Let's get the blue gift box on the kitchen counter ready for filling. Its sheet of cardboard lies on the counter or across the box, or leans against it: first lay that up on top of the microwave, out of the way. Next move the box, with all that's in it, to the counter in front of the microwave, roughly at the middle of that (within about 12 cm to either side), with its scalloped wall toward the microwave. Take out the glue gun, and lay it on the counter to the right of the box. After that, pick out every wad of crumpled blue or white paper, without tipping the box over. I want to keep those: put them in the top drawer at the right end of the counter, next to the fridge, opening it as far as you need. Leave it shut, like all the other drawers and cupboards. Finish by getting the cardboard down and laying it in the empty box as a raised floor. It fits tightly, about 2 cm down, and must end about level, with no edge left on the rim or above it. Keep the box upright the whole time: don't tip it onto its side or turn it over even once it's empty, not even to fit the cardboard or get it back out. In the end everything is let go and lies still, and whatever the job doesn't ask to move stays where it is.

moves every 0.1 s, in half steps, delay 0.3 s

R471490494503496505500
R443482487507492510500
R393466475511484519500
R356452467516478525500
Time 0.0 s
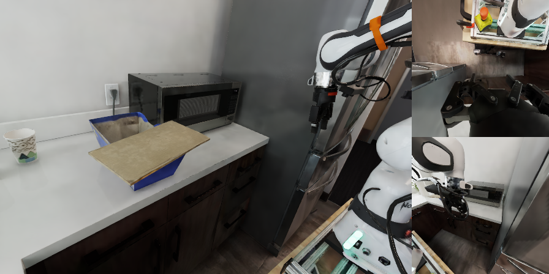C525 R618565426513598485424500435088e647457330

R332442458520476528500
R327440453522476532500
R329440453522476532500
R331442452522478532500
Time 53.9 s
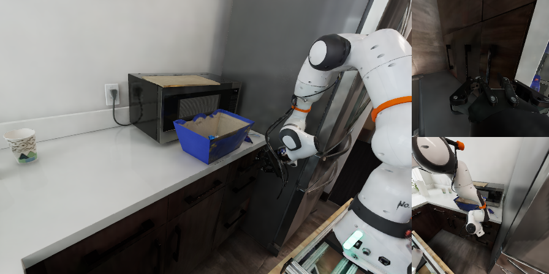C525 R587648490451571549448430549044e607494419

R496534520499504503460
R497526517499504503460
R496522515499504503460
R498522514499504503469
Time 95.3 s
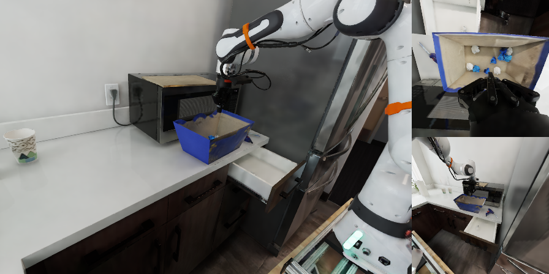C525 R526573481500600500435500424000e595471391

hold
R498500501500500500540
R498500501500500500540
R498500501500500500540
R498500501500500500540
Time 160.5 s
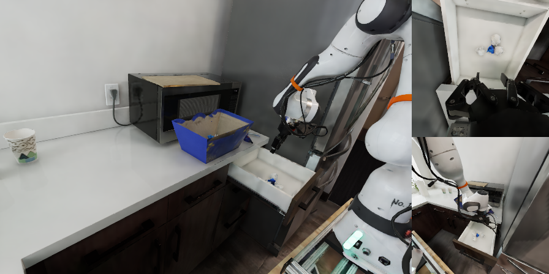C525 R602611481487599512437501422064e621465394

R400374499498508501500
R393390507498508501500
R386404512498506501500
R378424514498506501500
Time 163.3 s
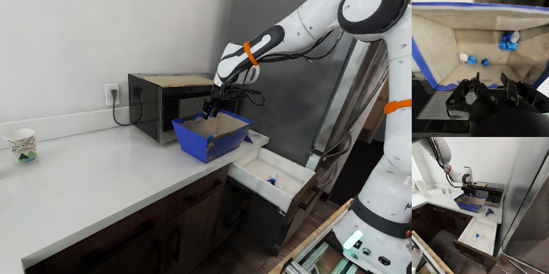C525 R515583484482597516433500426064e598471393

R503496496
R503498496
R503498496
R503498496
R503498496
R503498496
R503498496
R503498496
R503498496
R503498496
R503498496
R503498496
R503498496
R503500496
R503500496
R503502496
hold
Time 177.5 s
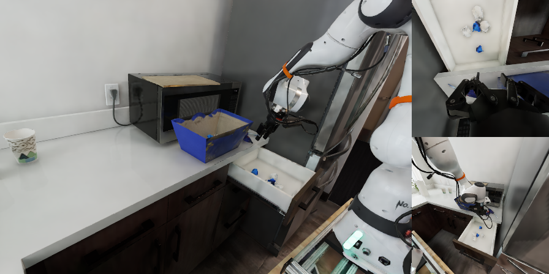C525 R585601485477596518421492439063e616464391

R436400500482532509500
R431418508482534509500
R426440517480554509500
R423458523478574510500
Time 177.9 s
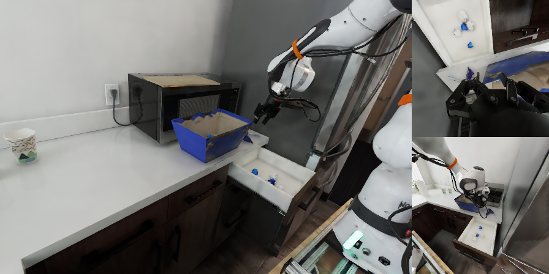C525 R575579483474595515413484453063e619457378

R419478530477586511500
R413496537475592512500
R410520547477596513500
R407538560479598512500
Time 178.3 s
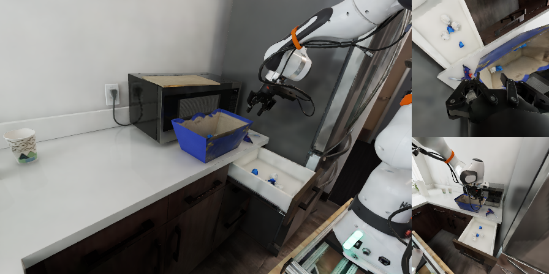C525 R566571486472595516406476477063e619457377

R407556564481596511500
R408564568480594509500
R424556560486576507500
R440546555489560505500
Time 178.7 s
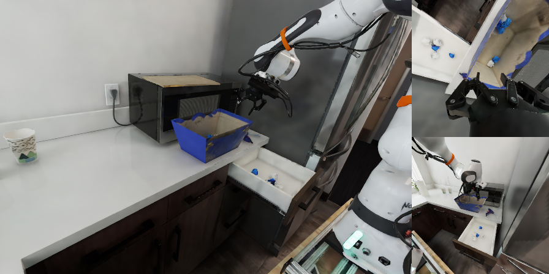C525 R552573490473595519410469531063e613460382

R462526542495538503500
R479510530496524500500
R489500523497514499500
R492496517497510499500
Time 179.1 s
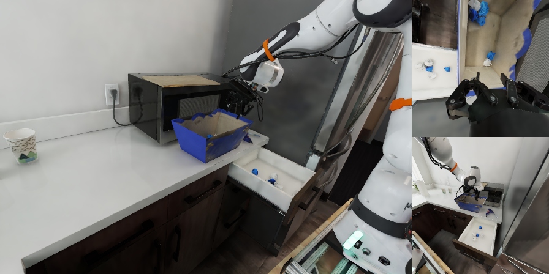C525 R544581495476595520424468557063e606465389

R492496511499508498500
R493498508497506499500
R491500504
R495502503
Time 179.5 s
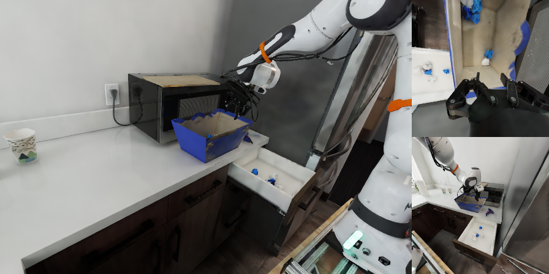C525 R543581498476595521428468562063e604467391

hold
hold
hold
hold
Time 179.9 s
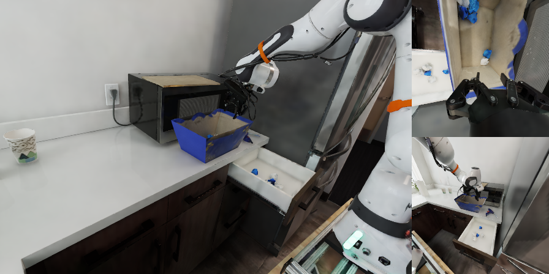C525 R541581499477595522429468563063e603467391

hold
hold
R494522501
R487546506
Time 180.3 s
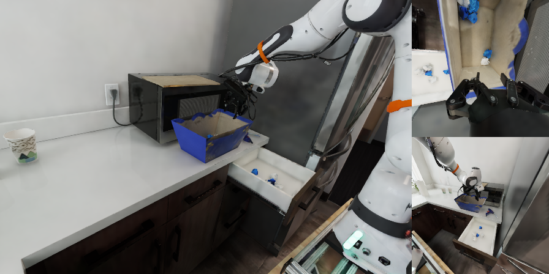C525 R541581499477595521429469564063e603468392

R474590515
R461626525
R452646534
R451652541506500504500
R458626542506500504500
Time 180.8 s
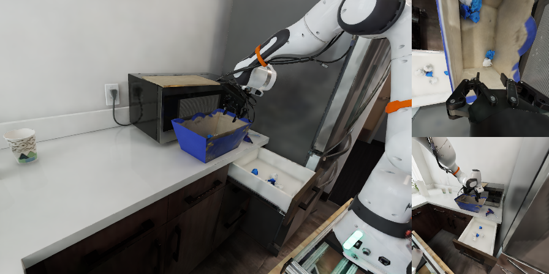C525 R541588498479596519429471564063e600471394

R466596540507498506500
R473564537505498506500
R478544533505498506500
R481532529505498506500
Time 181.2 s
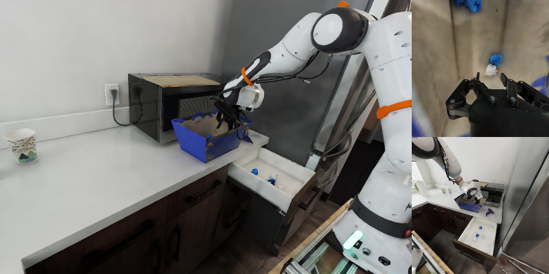C525 R535611501481596519429473565063e592483403

R483530526506498508500
R487522519506498508500
R490514516503498507500
R493506514503500507500
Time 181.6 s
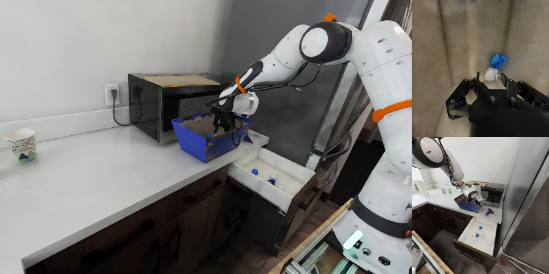C525 R533617503481596519428473564063e589489407

R493500514503500507500
R494498512503500507460
R495500509503498507460
R497500508504498505460
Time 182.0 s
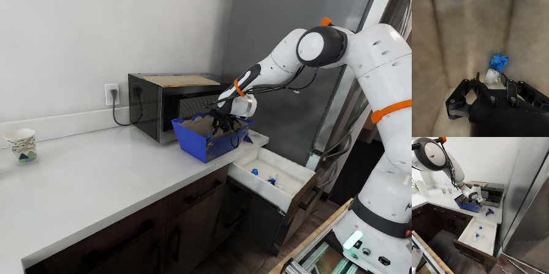C525 R532620505480596519429473564063e589491408

R500502504504498503460
R501502502503500501460
R499502498501500502460
R499502498500500500460
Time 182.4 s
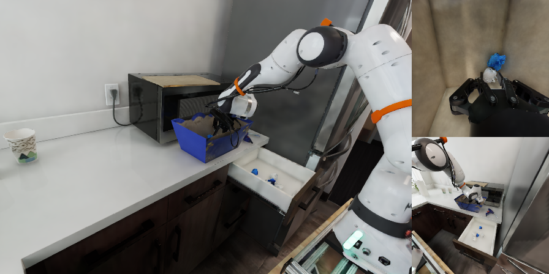C525 R532619506478595521429470564045e589491409

hold
hold
hold
hold
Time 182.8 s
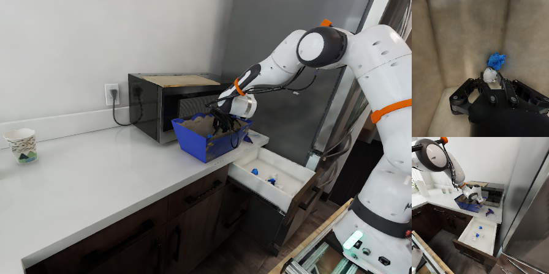C525 R531619506477595521429469564044e590491409

R507476492
R514452487
R524408475
R537366465
R548332451
R556314436
R561312427494500496490
R562320422494500496490
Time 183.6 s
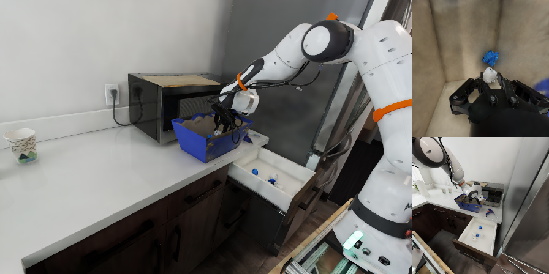C525 R533607507476594523430466563044e593484404

R556356427493502494490
R549392435493504494490
R537438447493504494490
R527472459494506496490
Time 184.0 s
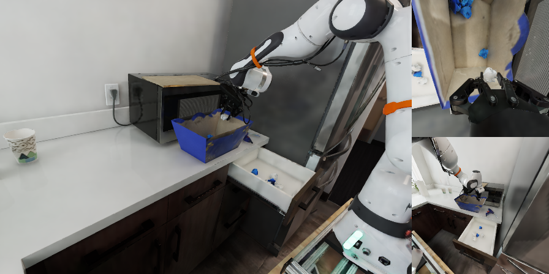C525 R538580502475594523429466561044e600470394

R522492467494506496490
R518498474494506496490
R517496479496504495490
R515492480496504495490
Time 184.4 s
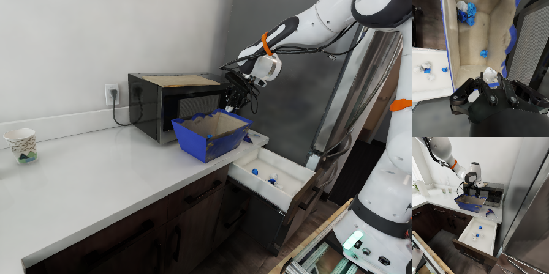C525 R541573499475594523428466561044e605465388

R513490481496504497490
R508490485
R506492490
R505498496
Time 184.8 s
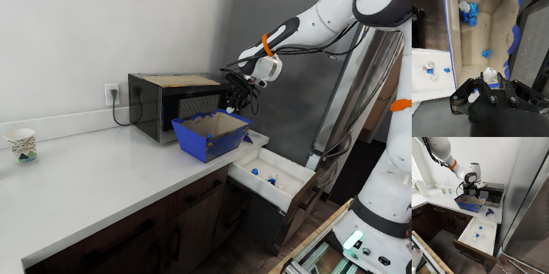C525 R542574497477595522429468563044e605464387

hold
R499504503
R497504504
R497502504
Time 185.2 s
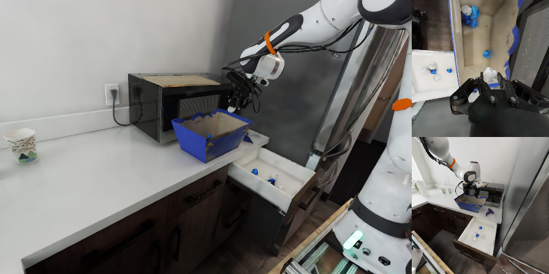C525 R543572495477595521429469564044e606463385

R497502504
R497502504
R497502504
R497502504
R498502505
R498502505
R498502505
R498502505
R498502505
R498502505
R498500505
R498500505
R498498505
R497498504
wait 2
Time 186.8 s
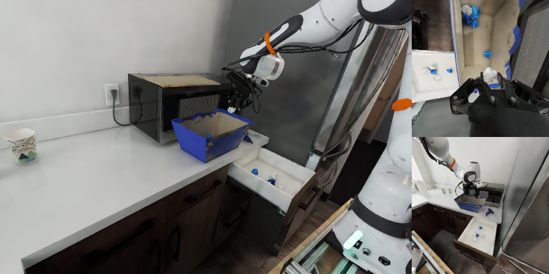C525 R543573495477595521429469564044e606463385

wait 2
R527498510501500497490
R555496518
R602492533502500495490
R639490540503498492490
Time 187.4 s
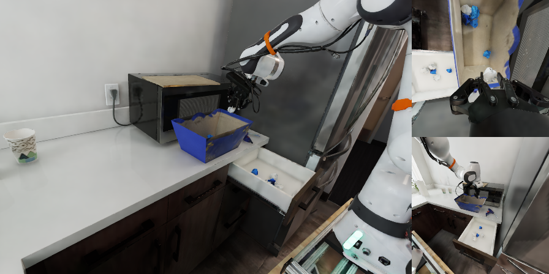C525 R543572496477595521429469564044e606463386

R654494535505496491490
R652498523502496490490
R639506505502494490490
R625514492501494493490
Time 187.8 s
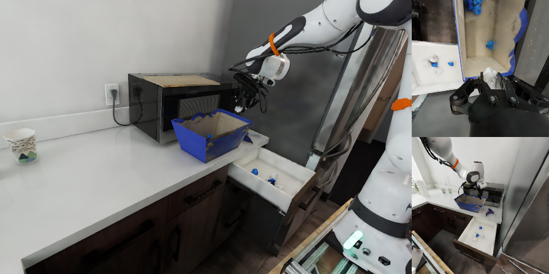C525 R556572503480595524429469564044e608463387

R608526480503490492490
R598536473504488494490
R582550463506476495490
R572562455505464496490
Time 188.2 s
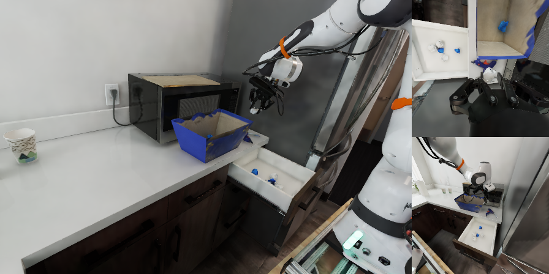C525 R578575508486596525427473563044e612463388

R552578442505456497490
R538592435505454497490
R517612423507452497490
R504630414506452495490
